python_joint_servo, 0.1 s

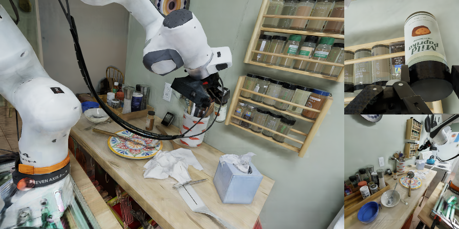R joints 8 -32 -29 -154 30 175 -44, 501 -201 340, 77 -4 -63, 13 99 8, 46. Camera -86 -517 503, 69 62 -37, 71 -68 18
arm.servo_j([0.131, -0.552, -0.498, -2.690, 0.518, 3.059, -0.760])
arm.gripper.move(0.046)

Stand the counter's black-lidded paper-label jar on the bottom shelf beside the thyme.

arm.servo_j([0.326, -0.537, -0.724, -2.601, 0.567, 3.097, -0.893])
arm.gripper.move(0.020)
